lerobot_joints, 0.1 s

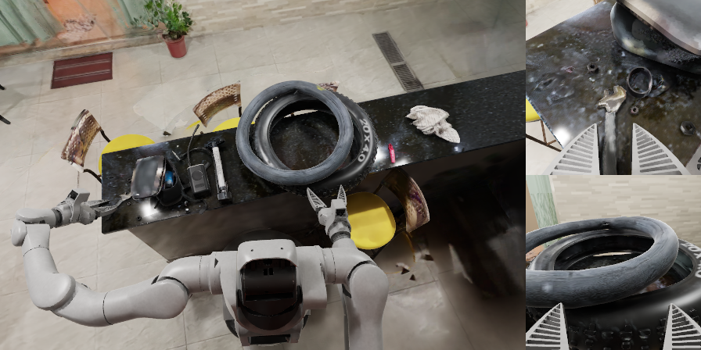R joints -144 4 8 -166 4 -25 8, 349 -251 147, 92 2 -39, 2 -100 0, 119. L joints 132 79 -49 -64 -40 8 -66, 371 630 55, 48 -32 -82, -55 -83 0, 39. Camera -130 14 1231, 46 -2 -89, -6 -100 -1
{"right_j1.pos": -143.9, "right_j2.pos": 4.1, "right_j3.pos": 7.8, "right_j4.pos": -166.1, "right_j5.pos": 3.7, "right_j6.pos": -25.0, "right_j7.pos": 7.6, "right_grip.pos": 99, "left_j1.pos": 131.7, "left_j2.pos": 79.0, "left_j3.pos": -48.9, "left_j4.pos": -63.5, "left_j5.pos": -40.4, "left_j6.pos": 8.1, "left_j7.pos": -66.2, "left_grip.pos": 33}

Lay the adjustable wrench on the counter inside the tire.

{"right_j1.pos": -143.9, "right_j2.pos": 4.1, "right_j3.pos": 7.8, "right_j4.pos": -166.1, "right_j5.pos": 3.7, "right_j6.pos": -25.0, "right_j7.pos": 7.6, "right_grip.pos": 99, "left_j1.pos": 131.2, "left_j2.pos": 80.1, "left_j3.pos": -47.6, "left_j4.pos": -62.7, "left_j5.pos": -40.7, "left_j6.pos": 7.7, "left_j7.pos": -66.0, "left_grip.pos": 33}
